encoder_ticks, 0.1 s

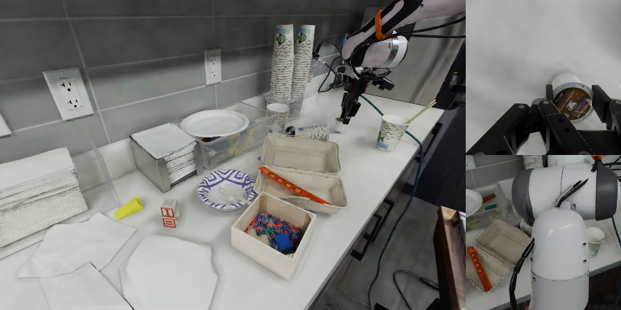R joints -33 28 -14 -104 13 133 -79, 460 -463 57, 5 2 -100, -41 91 0, 44. Camera 376 502 430, 46 -71 -54, -84 -55 0
1674,2367,1884,860,2201,3559,1148,44

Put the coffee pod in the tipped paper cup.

1687,2312,1907,793,2239,3591,1152,4
